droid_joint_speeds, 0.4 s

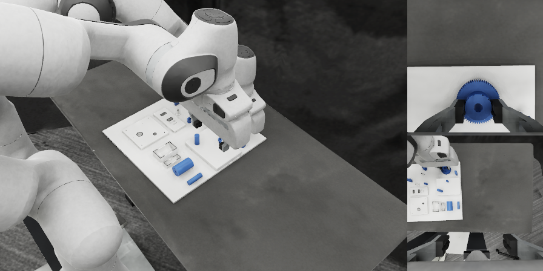R joints 0 -38 0 -158 1 120 45, 330 -251 309, -1 1 -100, -1 -100 -1, 78. L joints -19 49 -9 -93 10 140 10, 605 -65 31, -1 0 -100, 2 -100 0, 33. Camera -78 -716 922, 45 54 -71, 76 -64 0

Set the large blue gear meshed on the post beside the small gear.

[0.00, 0.00, 0.00, 0.00, 0.00, 0.00, 0.00, 0.00, 0.19, -0.34, -0.01, -0.42, -0.03, 0.08, 0.16, 0.65]
